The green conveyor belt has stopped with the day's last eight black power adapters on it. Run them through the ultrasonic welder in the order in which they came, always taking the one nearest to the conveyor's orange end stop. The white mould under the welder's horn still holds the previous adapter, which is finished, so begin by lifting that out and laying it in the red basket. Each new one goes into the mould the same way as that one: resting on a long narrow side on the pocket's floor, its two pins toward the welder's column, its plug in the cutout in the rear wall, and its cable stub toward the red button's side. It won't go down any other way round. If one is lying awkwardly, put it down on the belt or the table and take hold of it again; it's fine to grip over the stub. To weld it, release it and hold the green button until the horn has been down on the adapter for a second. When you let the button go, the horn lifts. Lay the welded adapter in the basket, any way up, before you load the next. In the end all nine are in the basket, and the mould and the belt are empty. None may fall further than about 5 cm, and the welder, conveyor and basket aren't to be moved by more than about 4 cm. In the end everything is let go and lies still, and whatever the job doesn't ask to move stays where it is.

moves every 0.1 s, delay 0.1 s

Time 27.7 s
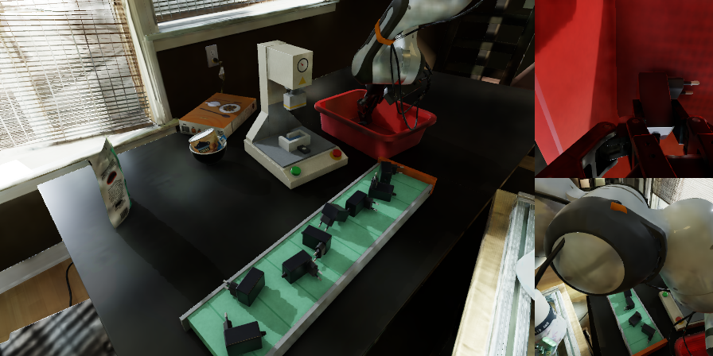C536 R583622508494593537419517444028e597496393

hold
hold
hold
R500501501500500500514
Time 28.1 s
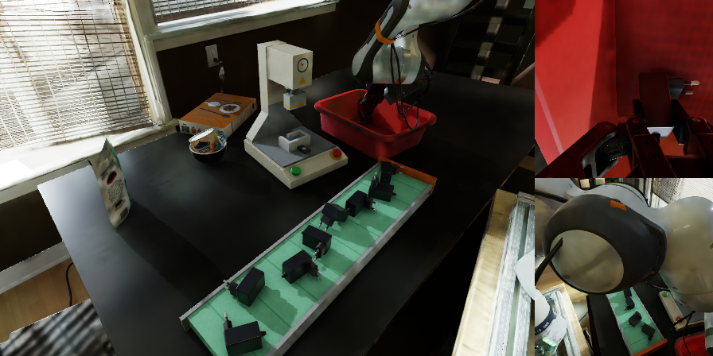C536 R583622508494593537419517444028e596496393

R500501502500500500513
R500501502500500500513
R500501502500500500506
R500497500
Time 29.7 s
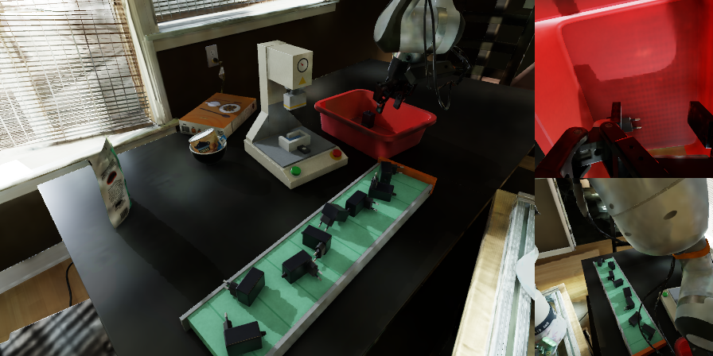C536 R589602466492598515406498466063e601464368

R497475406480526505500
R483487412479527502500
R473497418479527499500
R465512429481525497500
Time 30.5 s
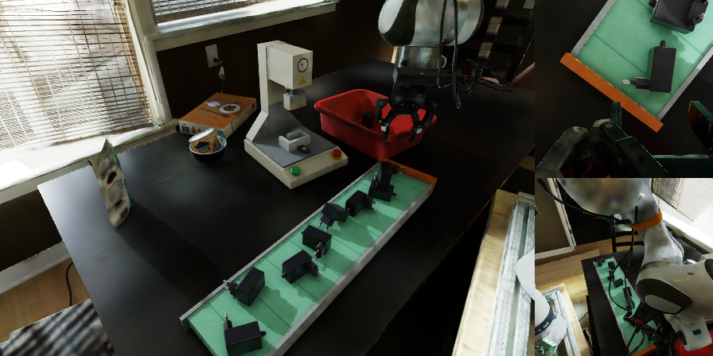C536 R577604418494597478401498517063e600454353

R483521488495509499500
R488513499498506500500
R490507505500504501500
R490504508501503502500
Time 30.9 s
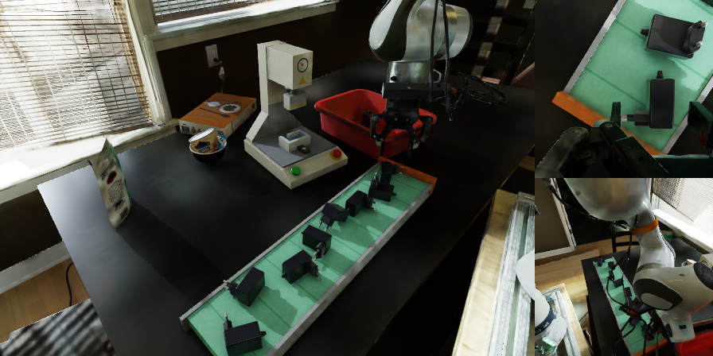C536 R575609413496596474403502522063e597456355

R489502509501502502500
R489502509501502502500
R489502509501502502500
R491503509
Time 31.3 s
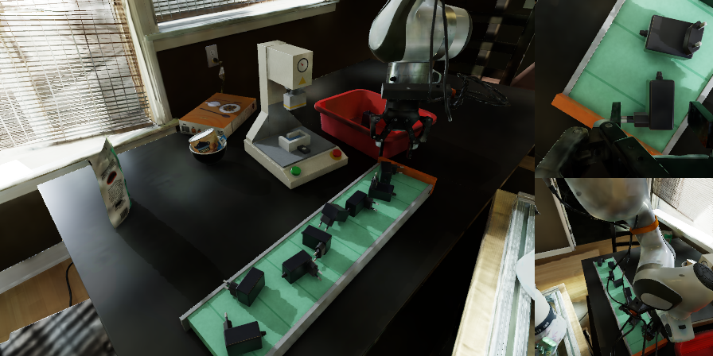C536 R574608413495596474403501523063e597456355

R494503507
R497503505
R499503504
R500502502
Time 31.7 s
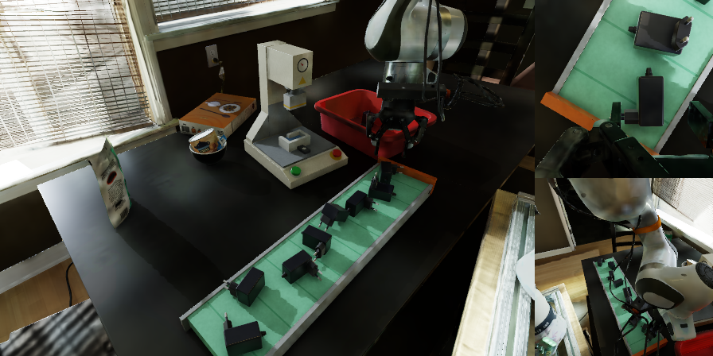C536 R573609415494597475403500524063e596457356

hold
hold
hold
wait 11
R501501498
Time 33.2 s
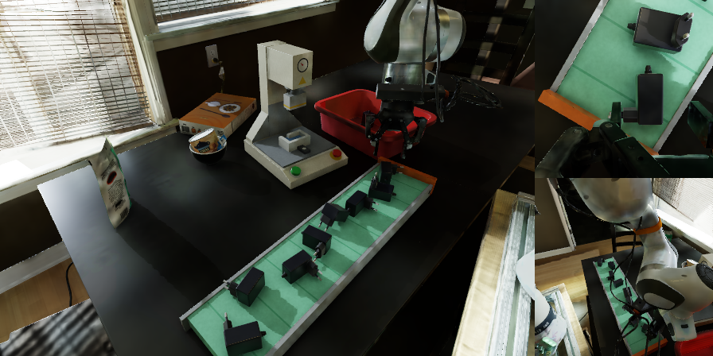C536 R573610415494597475403500524063e596457357

R500504497
R500512495
R499520492
R499527491
R500532490
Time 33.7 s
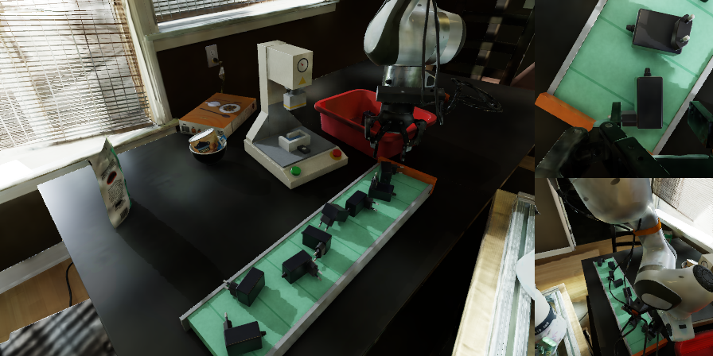C536 R572612414493597475403499524063e595458358

R500529492
R501523495499499499500
R501515498
R501509500
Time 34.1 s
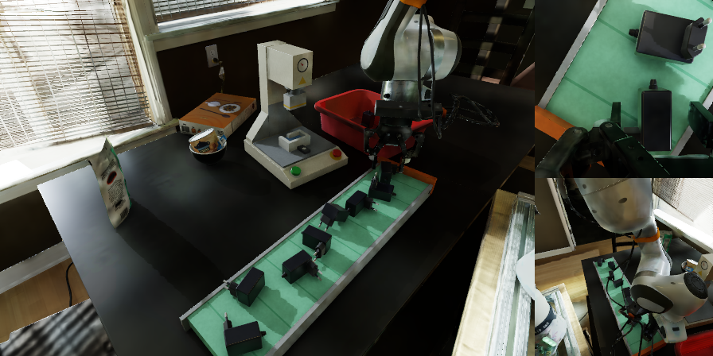C536 R572619411494597475403500523063e593460361

R500506502
R500504502
R500504502
R499504502
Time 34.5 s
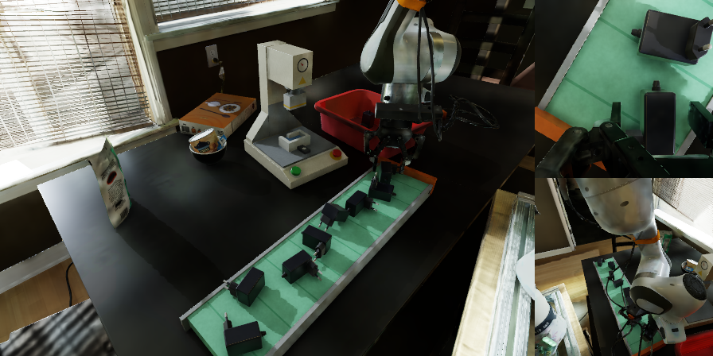C536 R572619411494597475403500523063e593461362

R499503501500500500460
R499502501500500500460
R500501500500500500460
R500500500500500500460
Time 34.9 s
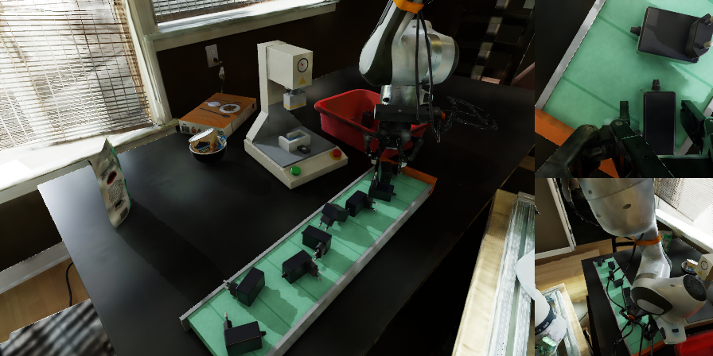C536 R572620412494597475403500523036e592461362

R500499500500500500460
R500499500500500500468
R500496500500500500472
R500492500500500500472
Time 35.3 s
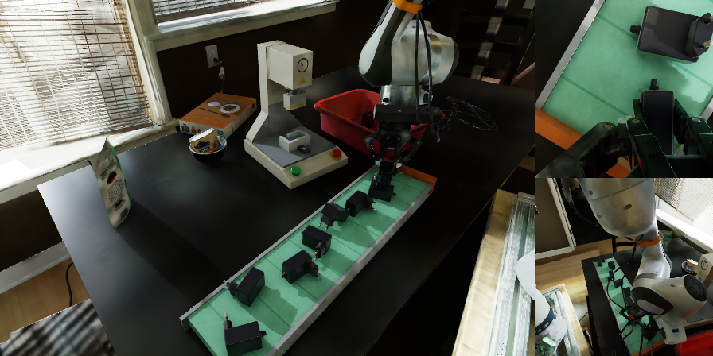C536 R572620412494597475403500523028e592461362

R501484499500498500472
R501475499500497500490
R504472497500487500490
R508471495500477500490
R511474493499467499490
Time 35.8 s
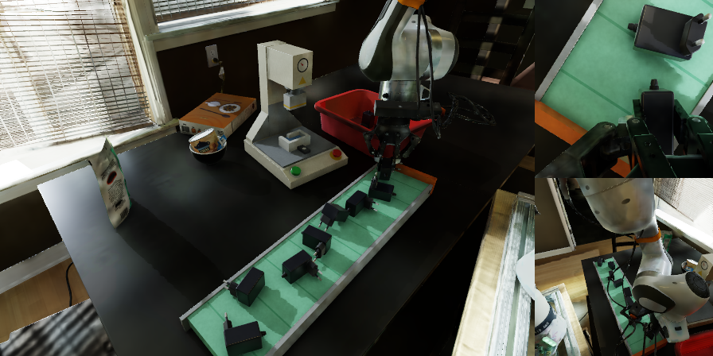C536 R571616413496597475400498510028e594460360

R514477491499460498490
R514481491499455498490
R513482491500453498490
R511484490500452498490
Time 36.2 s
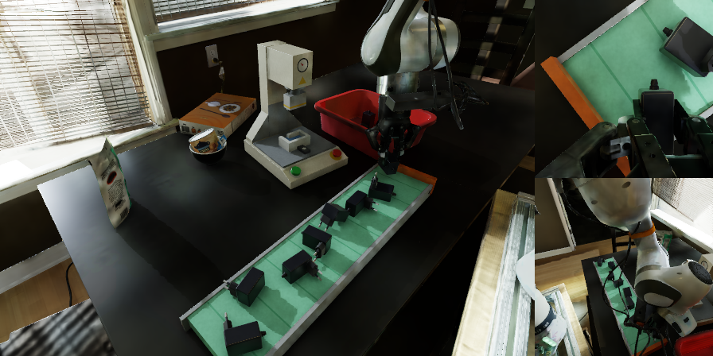C536 R574613413507597476406498466028e595458357

R510486489500452498490
R509489488500452498490
R510491488500451498490
R511496489501451498490
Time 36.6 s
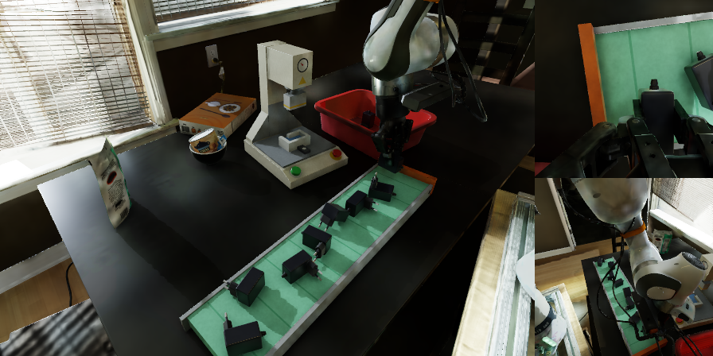C536 R576612412517597481429498430028e595457356

R511500490501451499490
R512505489501455499490
R513508489501458499490
R512510490502468499490
